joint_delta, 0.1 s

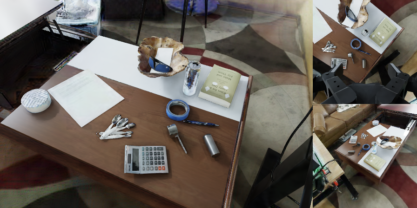R joints -192 -74 114 -130 -90 29, 536 21 583, 1 0 -100, -66 -75 -1, 85. Camera 337 610 691, 37 -53 -76, -81 -59 3

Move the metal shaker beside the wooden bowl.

R542654498348499538500
